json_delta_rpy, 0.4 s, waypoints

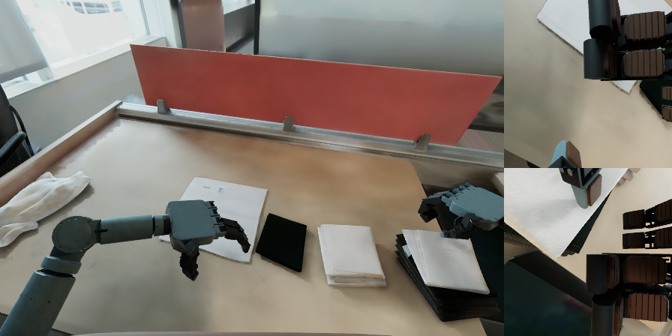R 466 -539 121, -10 0 -99, -99 0 10, 45, tips -73 -72 109, -81 -127 117, -58 -138 114, -14 -82 61, 5 -92 54. L 355 92 133, -19 19 -96, 68 -68 -27, 124, tips -81 55 119, -109 193 102, -83 205 98, -12 83 61, 8 92 53. Base. Camera 58 -1 677, 76 -1 -65, 0 -100 2

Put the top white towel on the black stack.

{"right": {"position": {"x": 5.4, "y": 12.0, "z": 27.1}, "rotation": {"roll": -0.3, "pitch": 0.3, "yaw": -0.3}, "grip": 0.33, "thumb": {"thumb_x": 0.0, "thumb_y": -0.1, "thumb_z": -0.1}, "index": {"index_x": 0.2, "index_y": 0.3, "index_z": -0.1}, "middle": {"middle_x": 0.1, "middle_y": 0.3, "middle_z": -0.1}, "ring": {"ring_x": 0.0, "ring_y": -0.1, "ring_z": 0.3}, "little": {"little_x": 0.0, "little_y": 0.3, "little_z": -0.8}}, "left": {"position": {"x": 0.2, "y": 0.2, "z": 0.3}, "rotation": {"roll": 0.0, "pitch": -0.1, "yaw": 0.0}, "grip": 0.85, "thumb": {"thumb_x": 0.8, "thumb_y": -1.1, "thumb_z": 0.2}, "index": {"index_x": 0.4, "index_y": -0.7, "index_z": 0.5}, "middle": {"middle_x": 0.7, "middle_y": -1.5, "middle_z": 1.0}, "ring": {"ring_x": 0.0, "ring_y": -0.2, "ring_z": -0.4}, "little": {"little_x": 0.0, "little_y": -0.1, "little_z": -0.4}}, "base": {"forward": 0.1, "left": 0.0, "turn_left": -0.1}}
